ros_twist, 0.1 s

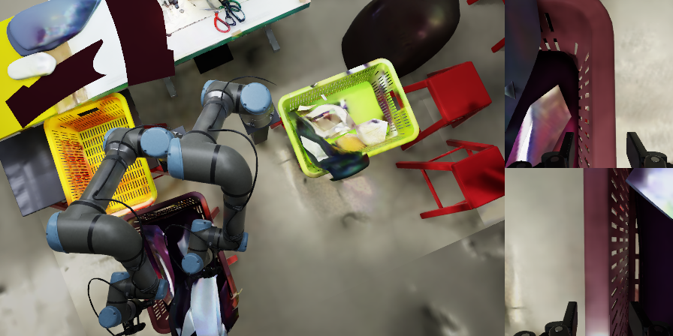R -490 221 663, -9 -12 -99, 8 99 -13, 48. L -597 623 662, -26 2 -97, 8 100 0, 48. Camera -306 -86 2086, 6 0 -100, -41 -91 -3

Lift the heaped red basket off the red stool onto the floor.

right_twist: {linear: {x: -0.007, y: -0.011, z: -0.056}, angular: {x: 0.00, y: 0.00, z: 0.00}}
right_gripper: {position: 0.049}
left_twist: {linear: {x: -0.014, y: 0.000, z: -0.056}, angular: {x: 0.00, y: 0.00, z: 0.00}}
left_gripper: {position: 0.049}
